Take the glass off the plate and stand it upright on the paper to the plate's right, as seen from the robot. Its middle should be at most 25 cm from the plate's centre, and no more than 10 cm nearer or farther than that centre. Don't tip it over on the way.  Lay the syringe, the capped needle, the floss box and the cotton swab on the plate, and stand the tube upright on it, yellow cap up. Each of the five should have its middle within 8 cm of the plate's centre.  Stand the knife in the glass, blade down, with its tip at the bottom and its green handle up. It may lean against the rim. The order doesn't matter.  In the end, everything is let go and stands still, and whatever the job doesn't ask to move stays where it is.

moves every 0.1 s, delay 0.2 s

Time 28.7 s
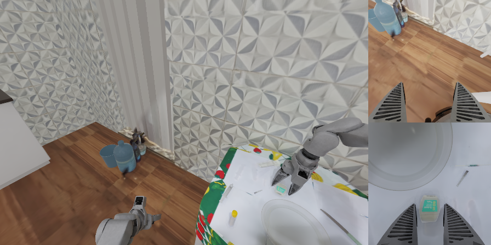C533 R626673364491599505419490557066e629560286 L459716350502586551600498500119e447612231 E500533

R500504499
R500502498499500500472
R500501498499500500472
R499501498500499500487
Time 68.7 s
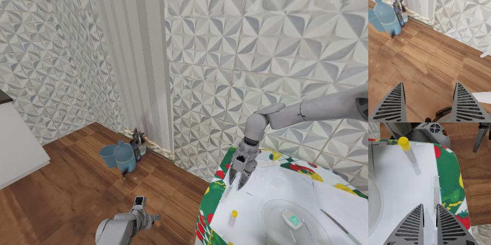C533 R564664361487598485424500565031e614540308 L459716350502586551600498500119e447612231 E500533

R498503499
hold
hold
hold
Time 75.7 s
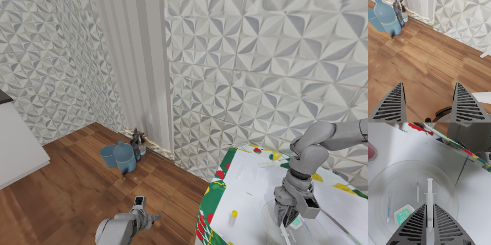C533 R604672324498598479400500509015e633536288 L459716350502586551600498500119e447612231 E500533

hold
hold
hold
hold
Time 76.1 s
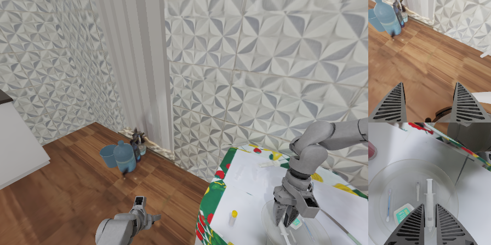C533 R604672324498598479400500509026e633535288 L459716350502586551600498500119e447612231 E500533

R501494501
R501488501
R500484500
R499484499
R499484499500500500523
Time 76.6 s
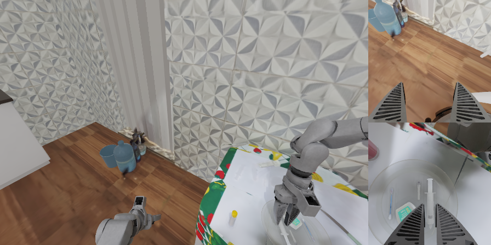C533 R605669325498598479400500509026e633534287 L459716350502586551600498500119e447612231 E500533

R499484499500500500523
R499489499500500500513
R500495500
R500498498
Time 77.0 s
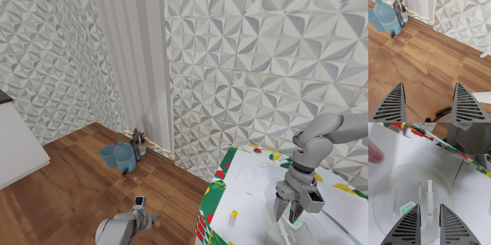C533 R605663325499598480400500509048e634532286 L459716350502586551600498500119e447612231 E500533

R499499498
hold
hold
hold
hold
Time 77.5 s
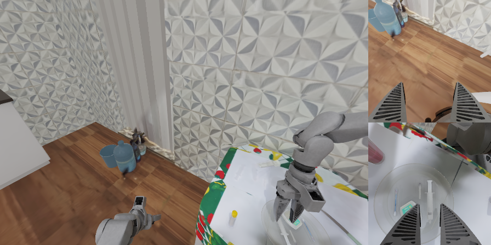C533 R605663324498598480400500509048e634531286 L459716350502586551600498500119e447612231 E500533

hold
R496498502500499500500e498498504
R486492508500495501500e492493514
R471484516500491501500e484486526
R456478520499486500500e475480537
R446474520499483500500e465476543
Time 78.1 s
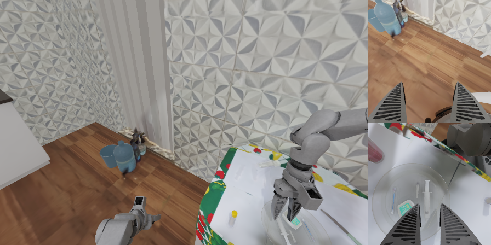C533 R596659328499598479400499501048e628527293 L459716350502586551600498500119e447612231 E500533

R441474513498481500500e457472543
R438474505498480499500e451472540
R439477497497480498500e447473536
R446481489497481498500e447477529
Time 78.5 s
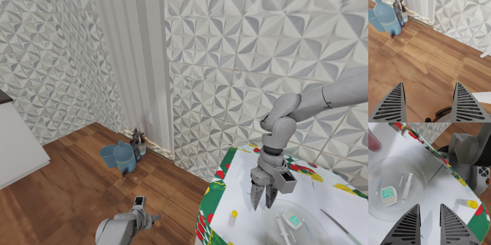C533 R572649331505597476403499476048e613518307 L459716350502586551600498500119e447612231 E500533

R456486485497484498500e452481521
R468490485497488498500e461486515
R480494490498492498500e474492509
R491498497499496499500e488497504
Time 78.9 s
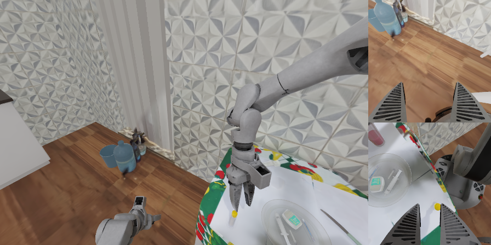C533 R557644325513595473409500458048e598512315 L459716350502586551600498500119e447612231 E500533

R497499501
hold
hold
hold
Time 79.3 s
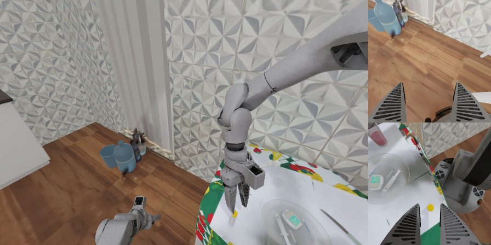C533 R556643324514595473410501456048e594511316 L459716350502586551600498500119e447612231 E500533

hold
R499506500
R499512500
R499515501
R498515503
R498515503
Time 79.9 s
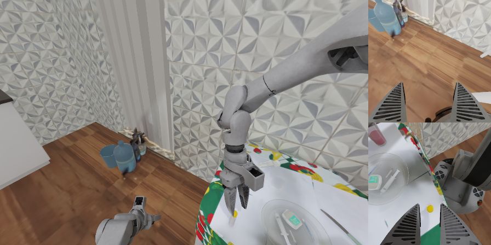C533 R555647324514595472410500456048e593513317 L459716350502586551600498500119e447612231 E500533

R499516502
R499516502
R499516502
R498515502
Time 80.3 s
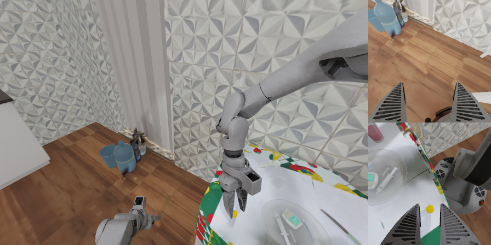C533 R555653324514595472410500456048e593517318 L459716350502586551600498500119e447612231 E500533

R498514502
R499510502
R499507502
R499507502
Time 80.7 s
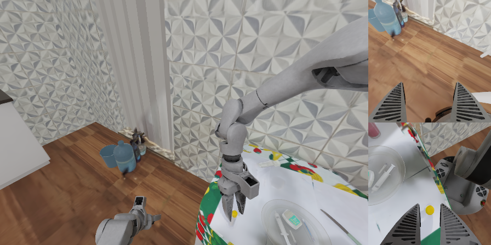C533 R555657324514595472410500456048e592520319 L459716350502586551600498500119e447612231 E500533

R499506503
R499504503
R499502502501500501463
R499502502501500501463
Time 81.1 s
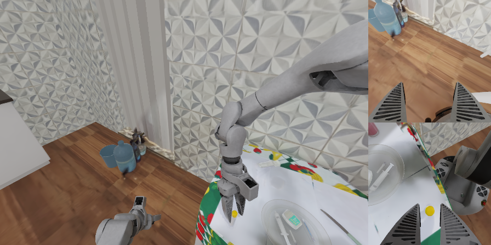C533 R555658324514595472410500456048e592521319 L459716350502586551600498500119e447612231 E500533

R500501502501500500481
R500501502501500500491
R500501502500500500491
R500500501500500500491
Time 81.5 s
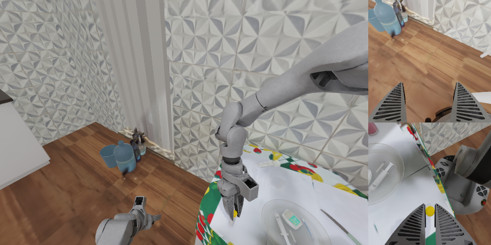C533 R555658324513595473410500456021e592522319 L459716350502586551600498500119e447612231 E500533

R500495500
R500489499
R501484501
R501483499
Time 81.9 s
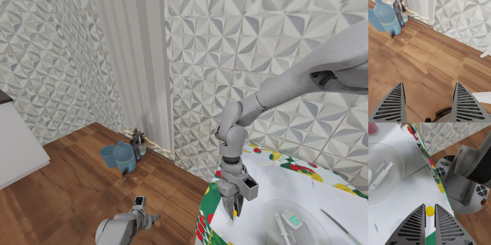C533 R555656325513595473410500456021e592520318 L459716350502586551600498500119e447612231 E500533

R501483498
R501483498
R502489499
R502495499
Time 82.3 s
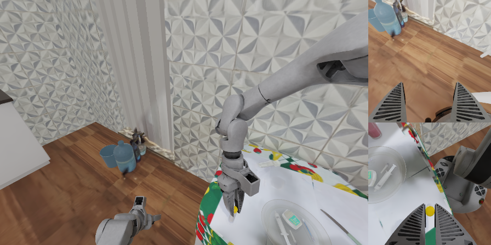C533 R554651325513595473410500456021e593517318 L459716350502586551600498500119e447612231 E500533

R502498498
R501498498
R501498498
R501499498
hold
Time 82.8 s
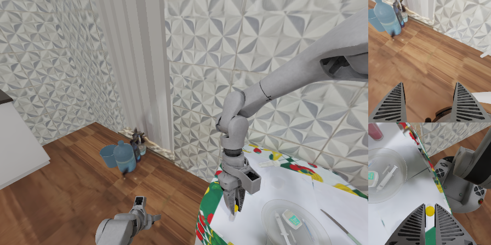C533 R555650325513595473410500456021e594515317 L459716350502586551600498500119e447612231 E500533

R505499501500501500490e504499498
R517496507501504499490e513498494
R534492513502507499490e525496489
R550489517503509498490e537496482
R562487516504512498490e545497475
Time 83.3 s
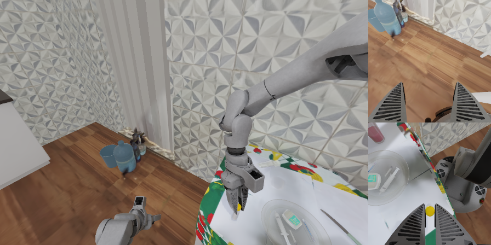C533 R564648328513595473408502462021e601515313 L459716350502586551600498500119e447612231 E500533

R570488510503514499490e550499468
R573489500502515499490e551503462
R571492490502515500490e550508456
R566497480501515501490e546512452
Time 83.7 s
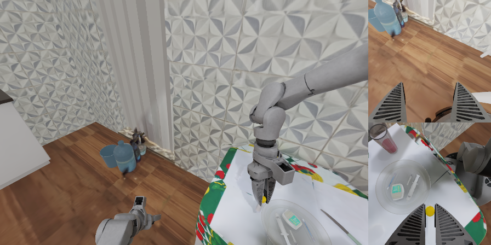C533 R589644331511596474403505477021e616515304 L459716350502586551600498500119e447612231 E500533

R556502472500515502490e540516452
R545506468499514503490e532519454
R534509467499512503490e525521458
R524510469499509503490e518520464
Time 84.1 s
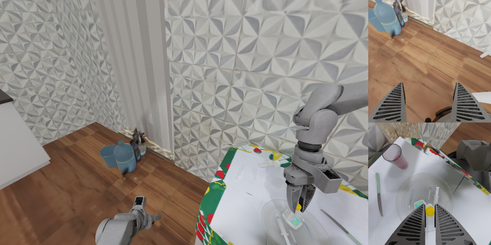C533 R613644320505596472400504497021e632520287 L459716350502586551600498500119e447612231 E500533

R515508476499507503490e512516473
R507505485499504502490e506510484
R504503495e502505494
R503501499
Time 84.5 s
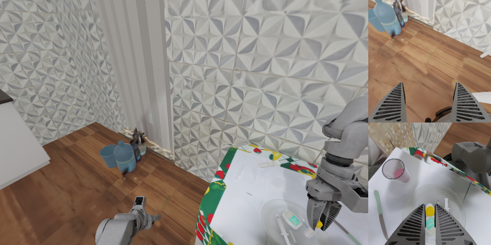C533 R620647310498595470400500507021e638526275 L459716350502586551600498500119e447612231 E500533

R502501500
R502501500
R502501500
hold
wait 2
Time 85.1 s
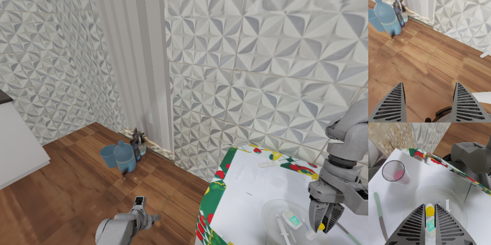C533 R620648310498595470400500507021e639527275 L459716350502586551600498500119e447612231 E500533

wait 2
R500507501e499502503
R501522501e497506509
R500527501e496507511
R500516499e498505507
R500505500
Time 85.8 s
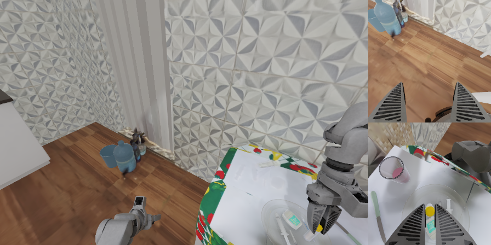C533 R621654310498595470400500506021e638528276 L459716350502586551600498500119e447612231 E500533

hold
hold
hold
R500500502
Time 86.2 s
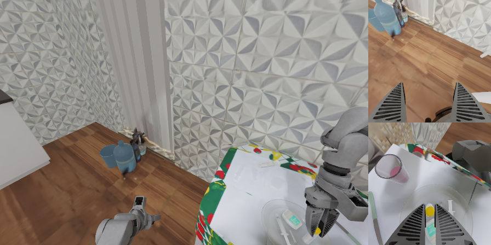C533 R621655310498595470400501507021e638529277 L459716350502586551600498500119e447612231 E500533

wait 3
R499502500
R499503500
R499503500
R499503499
R500502499
R500502499
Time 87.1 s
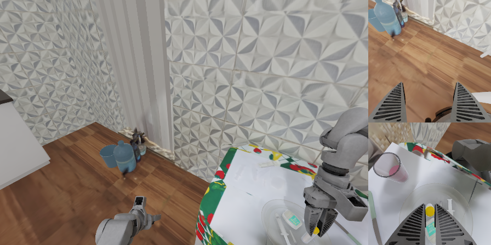C533 R620656310499595470400501507021e638529278 L459716350502586551600498500119e447612231 E500533

R500501500500500501524
R500501500500500500524
R500500497499500500517
R499500497
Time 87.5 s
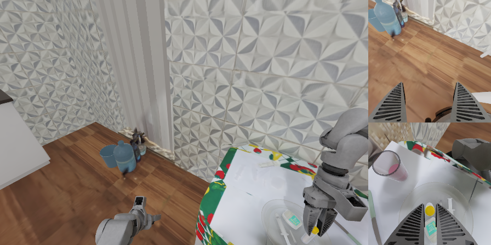C533 R621657311499596470400501507042e637529278 L459716350502586551600498500119e447612231 E500533

R499500498
R499499498
hold
R499494499
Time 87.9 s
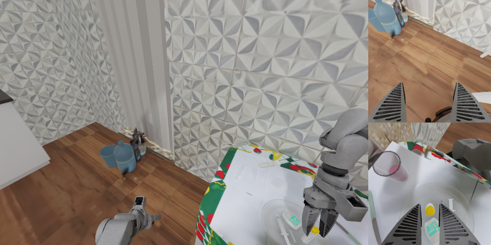C533 R621657311498595470400500507043e637529278 L459716350502586551600498500119e447612231 E500533

R500488500
R500484501
R500484501
R500484502
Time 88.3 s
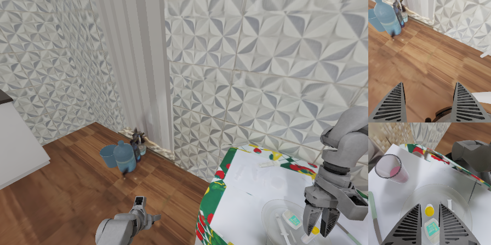C533 R620653310498595469400500507043e638528277 L459716350502586551600498500119e447612231 E500533

R500484502
R501484501501500500487
R501484501501500500487e502498493
R500484502501500500493
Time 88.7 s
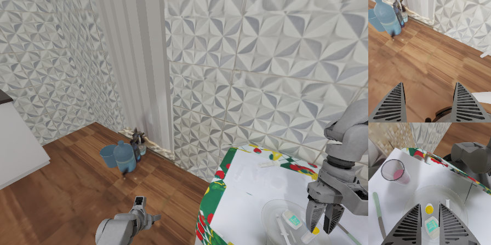C533 R621646310498595469400500507033e638525275 L459716350502586551600498500119e447612231 E500533

R499485502
R500490501
R500496502
hold
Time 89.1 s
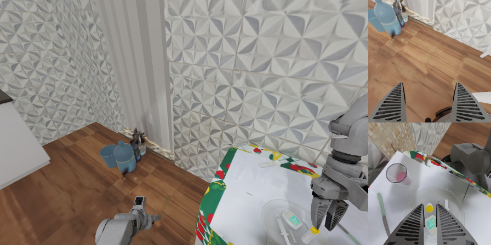C533 R620642310498595470400500507029e639524273 L459716350502586551600498500119e447612231 E500533

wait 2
R501501505501502500500e500500501
R503504517504509499500e501502498
R508507534508518497500e502506495
R519509545510527494500e503509492
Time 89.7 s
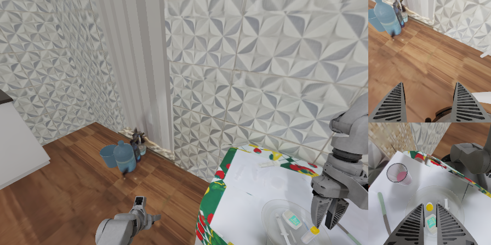C533 R620642313497596472401500511029e639525273 L459716350502586551600498500119e447612231 E500533

R530508547510535493500e503510489
R542507541509541492500e504511487
R550505527505544492500e503512486
R552502513501546493500e503513486
